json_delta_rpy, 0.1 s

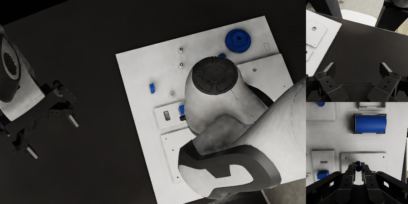R 328 -162 52, -7 -2 -100, -99 15 7, 12. L 420 119 189, -46 -12 -88, -26 97 0, 85. Camera 168 33 1017, 28 -13 -95, -42 -91 0

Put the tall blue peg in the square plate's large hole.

{"right": {"position": {"x": 0.5, "y": 0.2, "z": -0.5}, "grip": 0.00}}
